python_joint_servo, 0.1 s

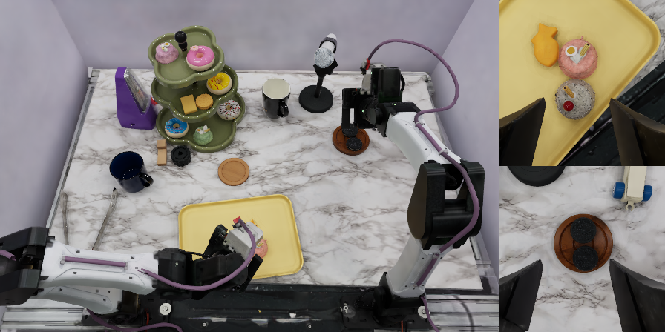R joints 3 103 80 -21 1 0, 477 -276 131, 71 4 -71, 5 -100 0, 74. L joints -85 66 30 -12 -34 -31, 106 40 74, 60 -50 -62, -64 -76 -1, 72. Camera -165 16 955, 51 0 -86, 1 -100 0
right.servo_j([0.060, 1.804, 1.388, -0.362, 0.014, -0.007])
right.gripper.move(0.074)
left.servo_j([-1.482, 1.145, 0.518, -0.205, -0.589, -0.544])
left.gripper.move(0.072)

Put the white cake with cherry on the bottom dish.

right.gripper.move(0.075)
left.servo_j([-1.485, 1.133, 0.492, -0.174, -0.636, -0.565])
left.gripper.move(0.073)
